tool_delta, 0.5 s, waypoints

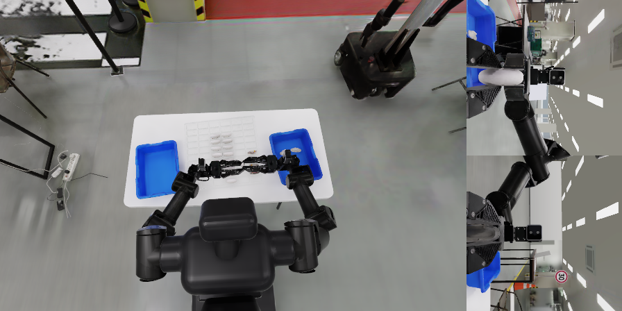R 55 1086 382, -99 -13 -6, -6 0 100, 22. L 42 1117 381, 99 -12 6, 7 0 -100, 22. Camera 1328, 0 93 37, 100 0 0

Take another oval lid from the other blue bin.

R500501496501498500510 L500500497500500500478
